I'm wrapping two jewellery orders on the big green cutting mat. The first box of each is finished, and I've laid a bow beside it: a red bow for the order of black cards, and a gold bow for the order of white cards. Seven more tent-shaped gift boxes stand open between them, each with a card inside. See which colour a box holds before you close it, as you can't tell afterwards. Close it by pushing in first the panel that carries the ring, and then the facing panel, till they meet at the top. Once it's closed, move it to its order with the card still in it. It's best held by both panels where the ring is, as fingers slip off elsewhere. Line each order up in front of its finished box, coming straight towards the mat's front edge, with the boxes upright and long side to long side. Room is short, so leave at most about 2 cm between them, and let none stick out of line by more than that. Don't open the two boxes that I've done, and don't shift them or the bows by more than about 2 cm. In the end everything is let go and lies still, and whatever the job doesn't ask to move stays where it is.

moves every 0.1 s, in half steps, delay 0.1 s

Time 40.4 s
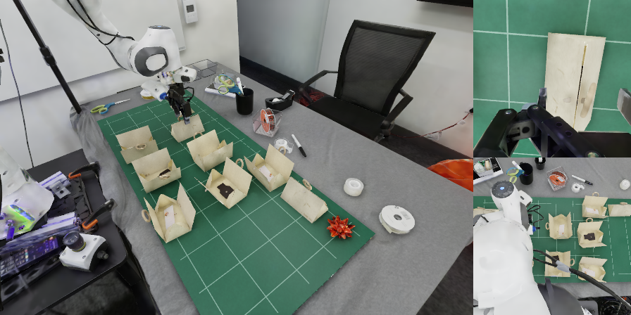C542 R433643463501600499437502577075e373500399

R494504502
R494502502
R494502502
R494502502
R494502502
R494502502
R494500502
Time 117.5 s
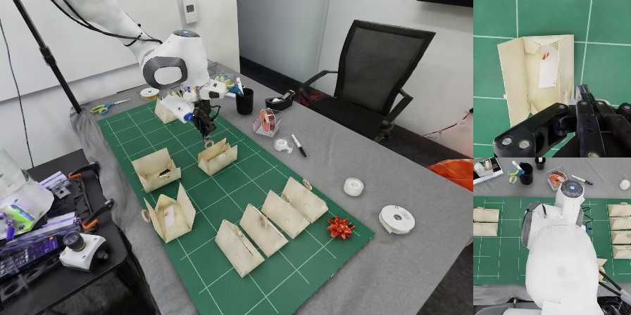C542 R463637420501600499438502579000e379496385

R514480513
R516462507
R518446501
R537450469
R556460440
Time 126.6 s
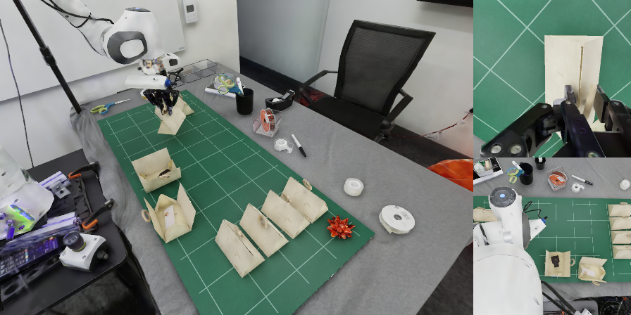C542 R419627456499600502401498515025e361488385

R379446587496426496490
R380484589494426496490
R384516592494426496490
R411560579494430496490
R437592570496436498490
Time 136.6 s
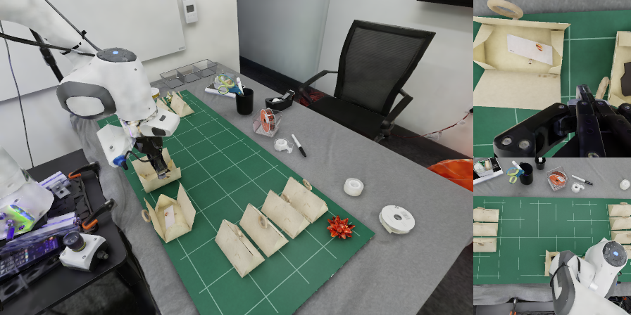C542 R435633374499600502446498584000e358482362

R499558514
R491538532
R482520545496498496500
R476506557498500494500
R471498565498502494500
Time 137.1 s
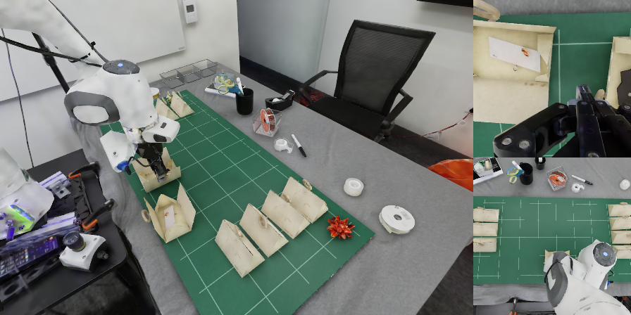C542 R431639378497600501444497583000e363484366

R467496567498502494500
R465494565498502494500
R466496563498502492500
R466500563498502492500
R476502545498502492500
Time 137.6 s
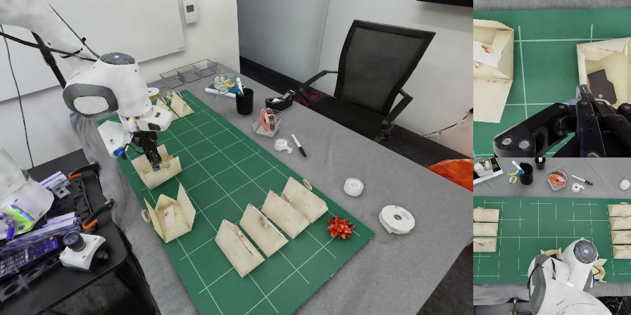C542 R424639390497600501444497583000e360483367

R489502528498502494500
R500484512498504494500
R506468506498504494500
R502450510498502494500
R491438514
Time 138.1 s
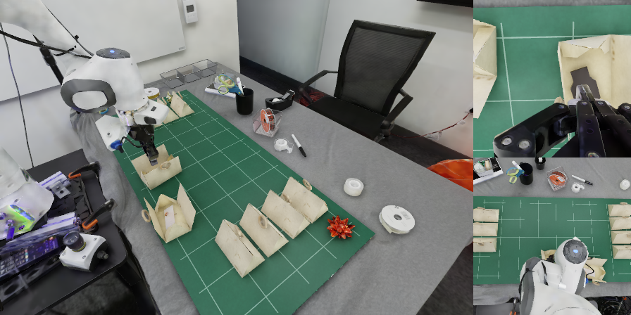C542 R422637395498600501444498583000e357482367

R466446545
R443456578
R424480605
R417498617
R434526592
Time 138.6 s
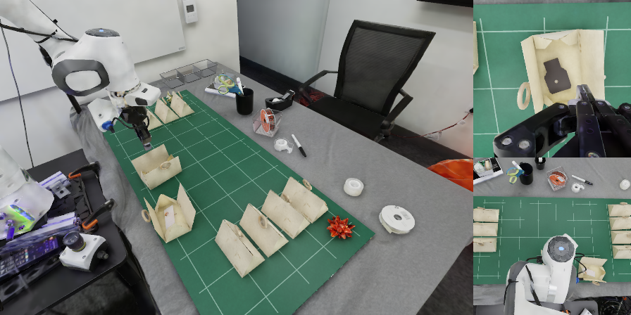C542 R415629406499600502444498583000e348480364

R455544564
R481564533498506498500
R499578518500506496500
R508582508500506496500
R510582506
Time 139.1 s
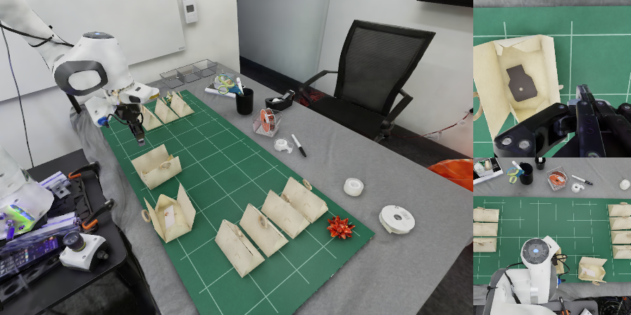C542 R407635415499600501443499582000e350481369

R518564493
R529546483
R541528470
R552514460
R556508454
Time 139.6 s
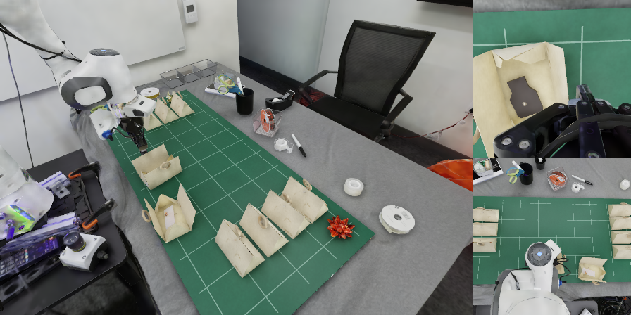C542 R408643411499600500445499584000e358483374

R556508452
R552508454
R550510454
R537492471
R527474487
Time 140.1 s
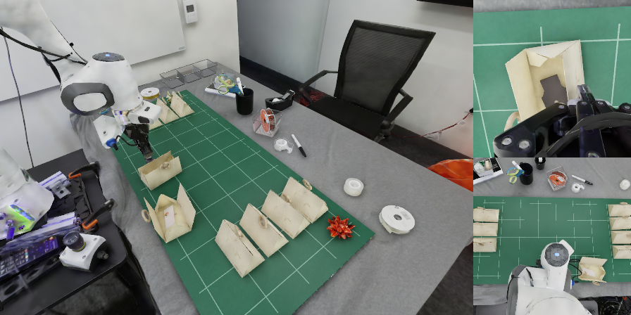C542 R415643402499600500446499584000e359483371

R518450499
R512428502
R514424497498498500540
R518430489498498498540
R525454479498498498540
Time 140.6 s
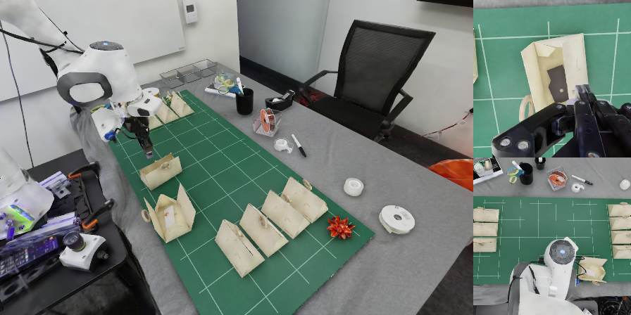C542 R417634402499600501446499584008e353481367

R529476473498498498540
R529504473498498500540
R527522475496498500540
R523542483496498500534
R520558491496498500525
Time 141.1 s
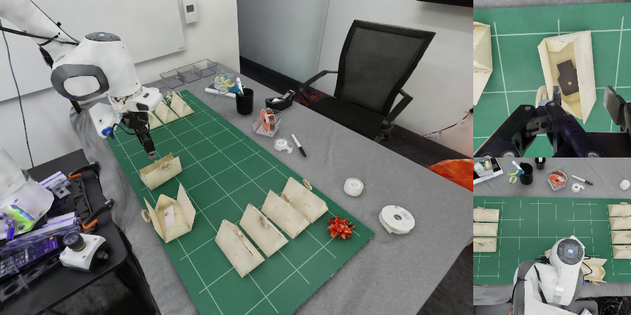C542 R420630398499600502446498584054e349480364

R522568495498498498516
R524572499498498498506
R524564501
R524556503
R524542505
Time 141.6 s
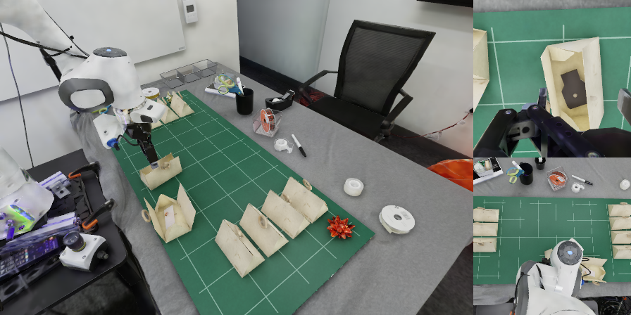C542 R419639397498600501445499584075e357482368

R524534505
R522524507
R520518507
R520514507
R518514507
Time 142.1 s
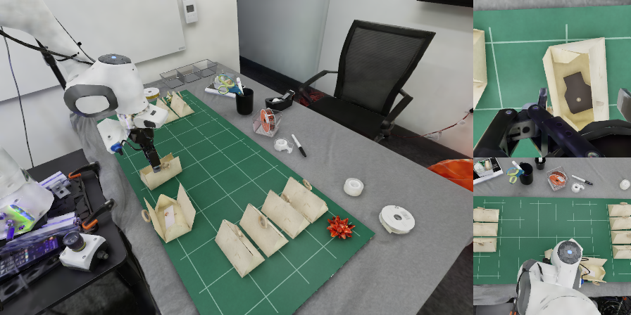C542 R420642396498600500445499584075e361484371

R518514507
R518514507
R514512507
R510510504
R506506504
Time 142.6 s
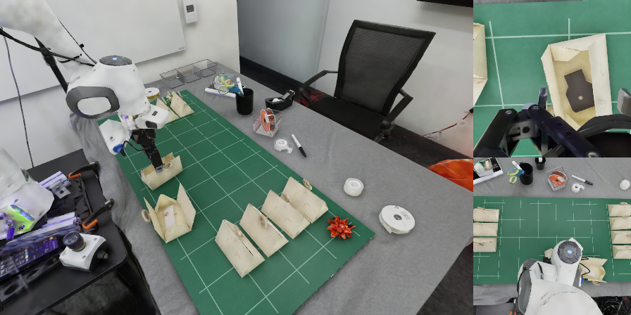C542 R422643397499600500445499584075e363484371

R502502502
hold
R498496502
R498496502
R498496500
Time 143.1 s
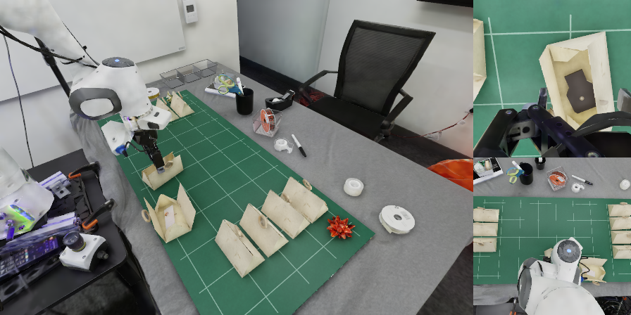C542 R422644397500600500445500583075e364485372

R498496498
R500496498
R500496498
R500496498
R500496498
R500496498
R498496498
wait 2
R496500498
R496500498
R494500498
R494494496
R494488492
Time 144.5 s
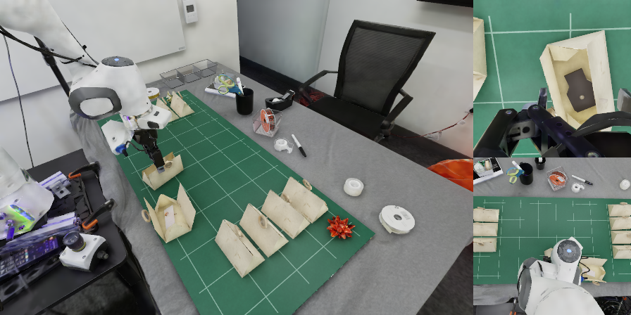C542 R423644397500600500445500584075e363485372

R496470492
R496454492
R496436494498496500500
R496424494498492500500
R502430496498484500460
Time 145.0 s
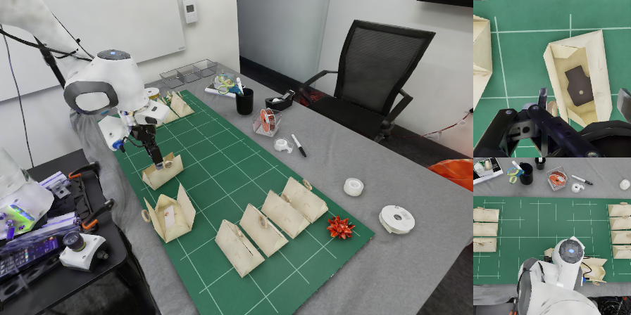C542 R423638397500600501444499583075e359483369

R506440498498478502460
R508462498498472502460
R512482498496470502460
R514500499496470502460
R516512499496472502460
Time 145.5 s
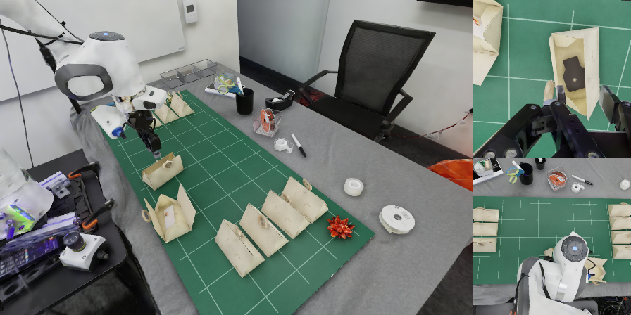C542 R424629398501600502434499575037e350480364

R516520499496478502468
R518526499496484502478
R520526499496490502488
R520526501496492502500
R522520503
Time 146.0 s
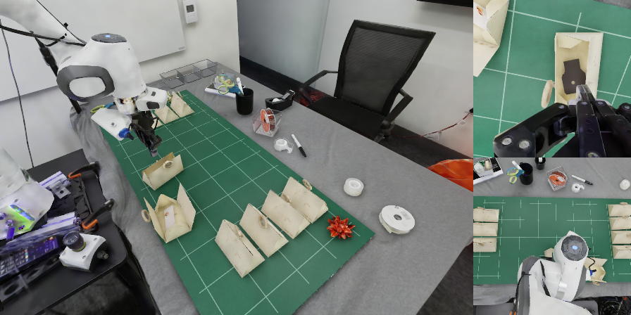C542 R423631397500600502426499568000e352480364

R520516503
R520514503
R520512503
R518512503
R516510501
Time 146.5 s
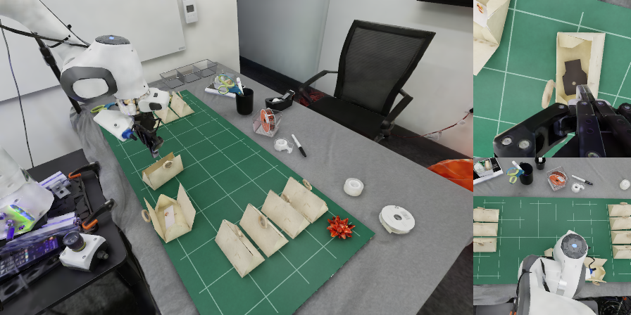C542 R424632398499600501425499567000e354481366

R512510500
R508506498
R504502498
hold
hold
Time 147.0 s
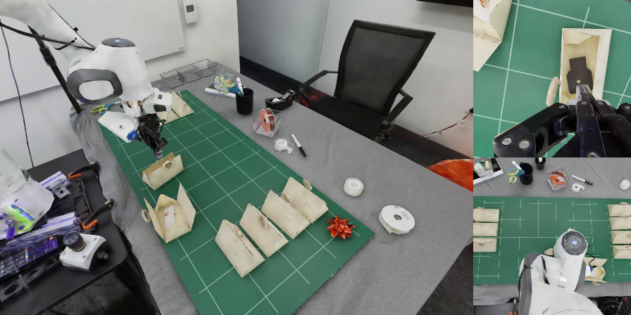C542 R426634398499600500425499566000e356482367

R498496498
R498496498
R498496498
R498496498
R498496500
R498496500
R498496500
R498496500
R496498500
R496498498
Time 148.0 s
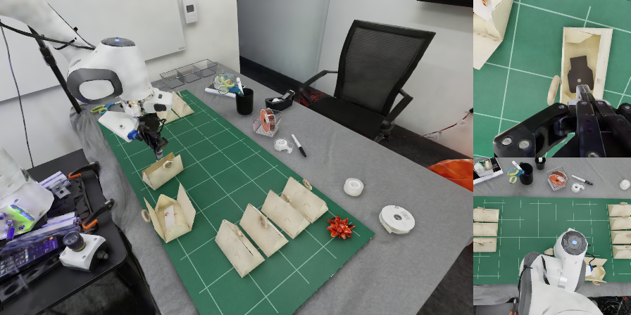C542 R427633398500600500425500566000e356482367

R496500498
R494500498
R496500498
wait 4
R500512500
R500524500
R502542500
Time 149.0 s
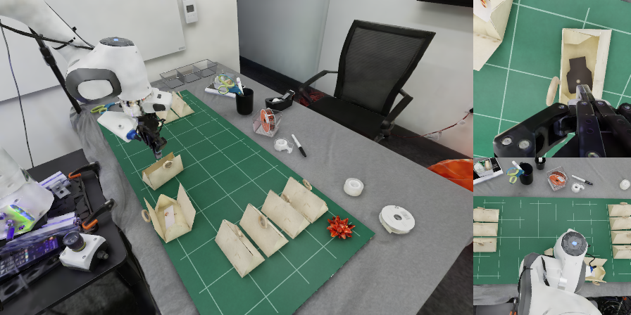C542 R426633398500600500425500566000e356482367

R504556500
R504562502
R504562506
R497552514
R491540524
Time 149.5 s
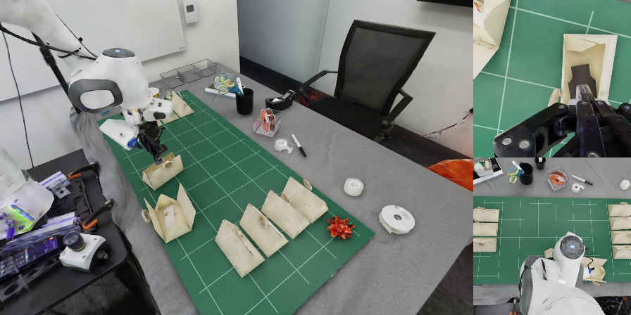C542 R425640397500600499425500566000e361483370

R481526535
R472518543
R464514549
R458512550
R458510546
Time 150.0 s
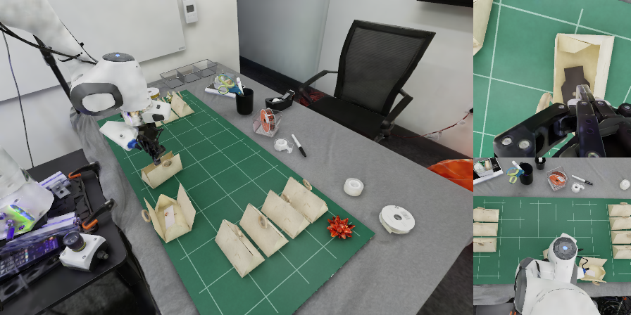C542 R422643401500600499424500565000e362484373

R462508541
R473506531
R483502521
R498484510
R508468500
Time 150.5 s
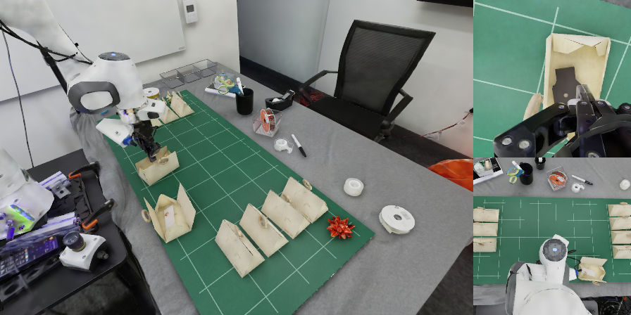C542 R417644405499600499424500565000e361484374

R516442491
R521422479
R542420458
R560422442
R579448431
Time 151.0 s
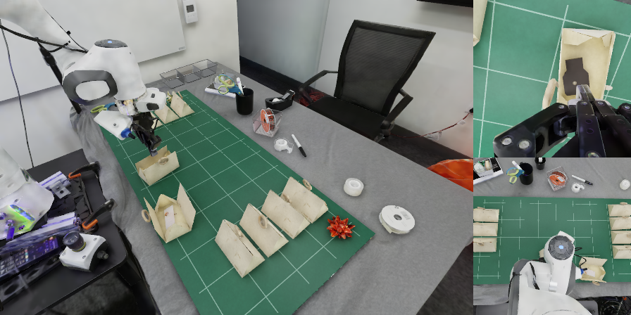C542 R421634402501600500425500567000e355482368

R587472425
R576496437
R564512452498496504500
R547520472498496506500
R535524485498496506500
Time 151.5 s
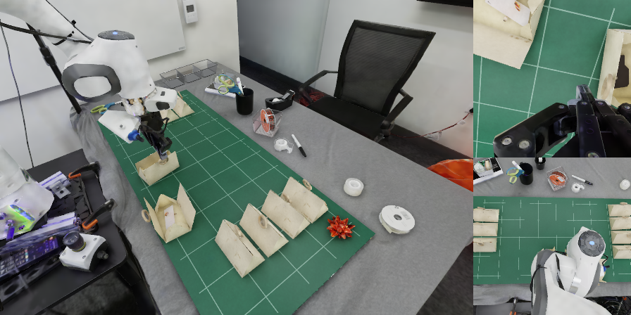C542 R434628389503600501426501568000e354481363

R526522495500496506500
R520518499500496506500
R516514501
R514512503
R512510504
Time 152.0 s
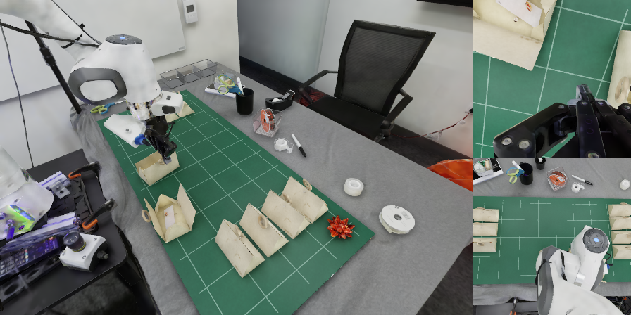C542 R437629387502600500426502567000e357482365

R510510504
R508510504
R506508502
R504504502
hold
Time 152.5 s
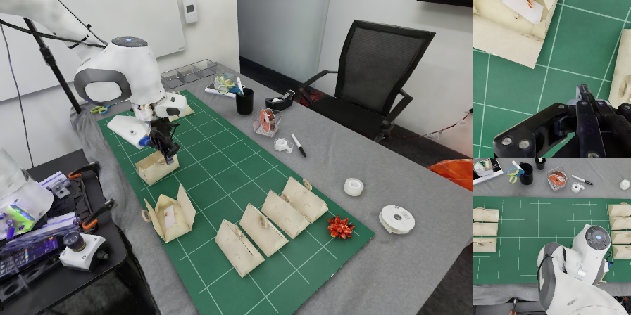C542 R438631388500600500425500566000e359482366

hold
R496498502
R496498502
R496498502
R496498502
R496498502
R496498502
R496498502
R496498502
R496498502
R496498502
R496498502
R496498502
R498496502
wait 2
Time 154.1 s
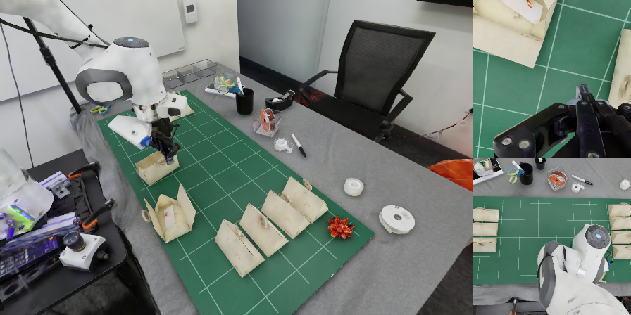C542 R438631388500600500425500566000e360483366

hold
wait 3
R490500508500506500500
R477498517500510500500
R454494538500510500500
R438488556500506498500
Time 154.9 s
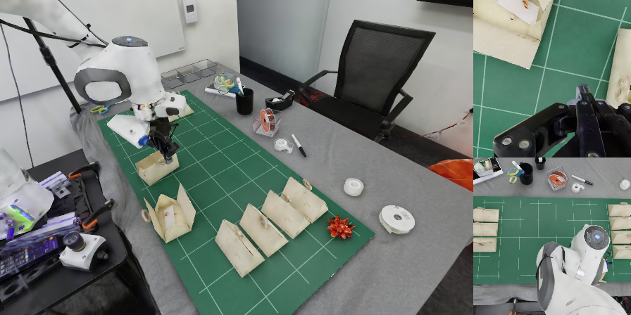C542 R437631389499600500426499567000e358482366

R425490569
R419494573
R430506559
R444518546
R467534527
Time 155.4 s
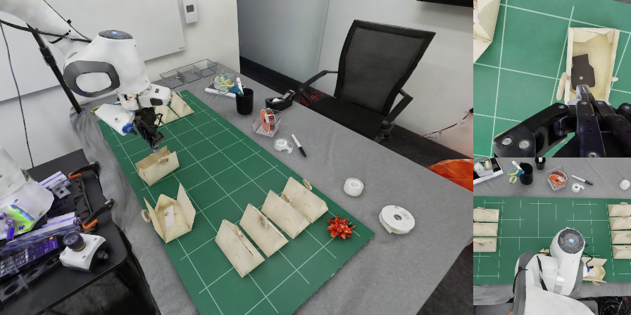C542 R422630402498600501427498568000e353481366

R485548515
R500560506
R508570504
R512570502
R512564504
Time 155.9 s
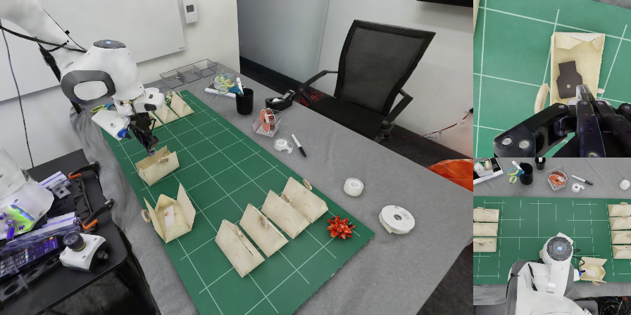C542 R418637404499600501427499568000e355482369

R514550507500502498531
R516536509500500498531
R514524513500500498540
R511518514500498498540
R507514518500500496540
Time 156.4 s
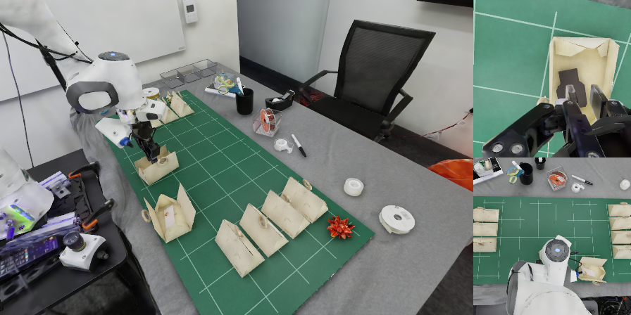C542 R417643404499600500428499569026e361484374

R505512522500500496531
R503512522500500496521
R501510520500500496512
R503510516
R503510514
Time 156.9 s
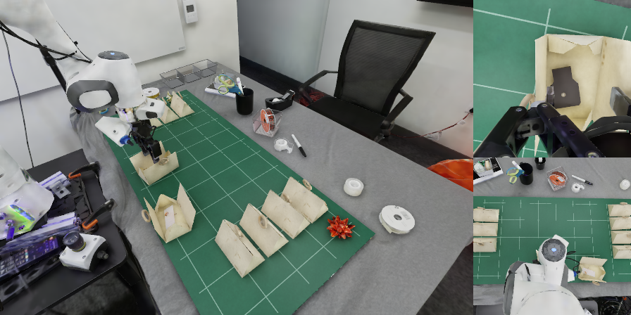C542 R415643406499600500427499568062e361484374

R506510510
R508510508
R508508506500502496460
R510508506500502496460
R512500504500502496460
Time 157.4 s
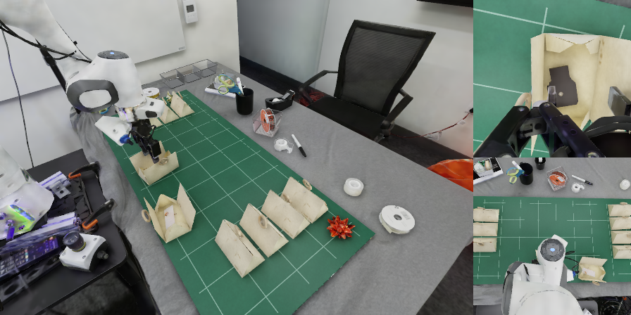C542 R415643407499600500427499569053e360484374

R510494502500502498460
R510474498500500498462
R510454496500500498472
R514432493500500498481
R517416483500500500491
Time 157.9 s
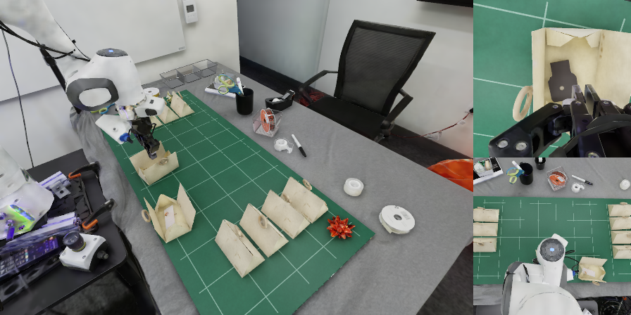C542 R416641408501600501428500569005e359483373

R534420461
R550428442
R563454426
R571476419
R563494426496496504500
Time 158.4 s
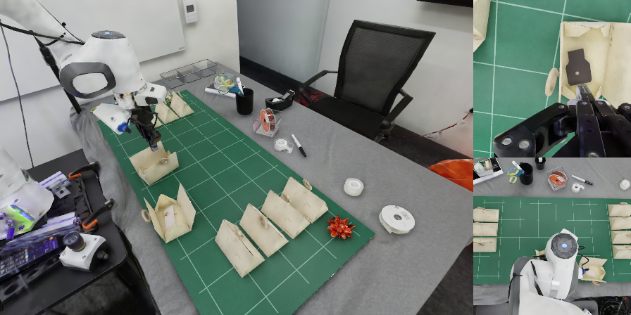C542 R423630403502600502429500571000e352481366

R554506438496494504500
R540510455496494506500
R529512469496494506500
R521510477496494506500
R517508481498494506500
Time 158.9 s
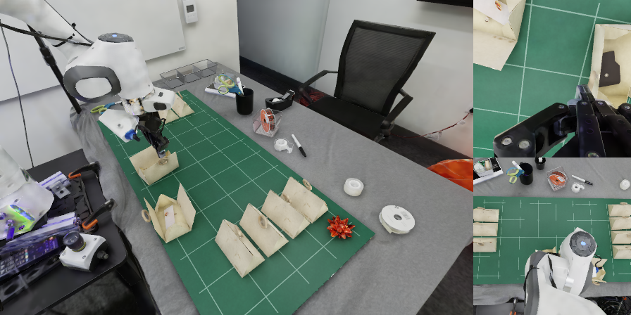C542 R431630394502600501429501571000e354481365

R515504483498496504500
R513502484498496504500
R511500486
R511500486498496504500
R511500486498496504500
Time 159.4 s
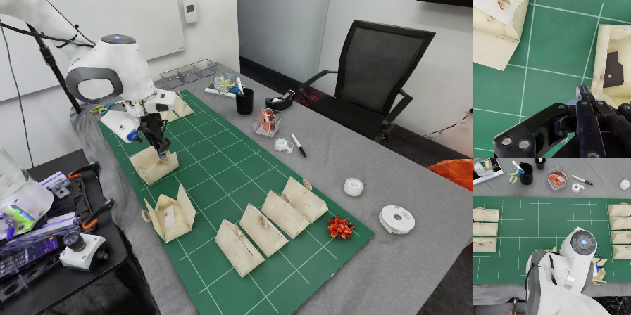C542 R431631394502600501429501570000e356481366

R509500486
R506502490
R502502496
hold
hold
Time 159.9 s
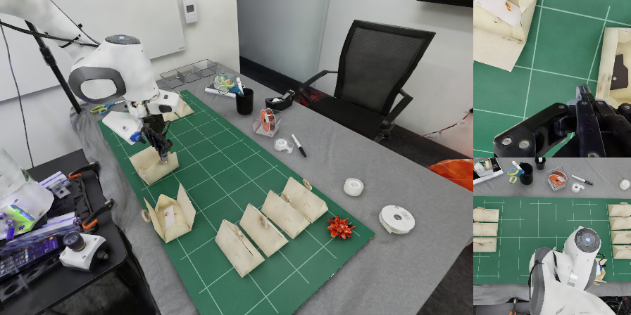C542 R433631392500600500428500569000e357482366

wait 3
R500510500
R500522500500502500500
R500536500
R502546500
R504544506
